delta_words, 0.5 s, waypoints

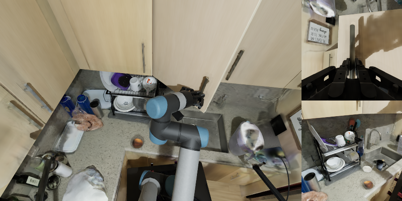R 232 575 460, 75 40 52, -57 -1 82, 12. Camera 1300, 0 80 60, 100 0 0

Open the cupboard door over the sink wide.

R left 31 down 1 near 24 cw 1 close 12
